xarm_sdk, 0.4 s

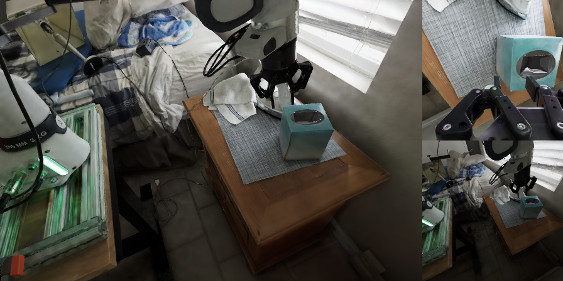R 584 -159 464, 18 -8 -98, 88 -44 20, 44. Camera 280 -503 815, 18 65 -74, 91 -39 -12
arm.set_servo_cartesian([584.3, -158.9, 464.4, 168.7, -0.3, 63.6])
arm.set_gripper_position(426)

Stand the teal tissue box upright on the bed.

arm.set_servo_cartesian([588.1, -161.2, 465.2, 168.2, 0.1, 63.1])
arm.set_gripper_position(423)
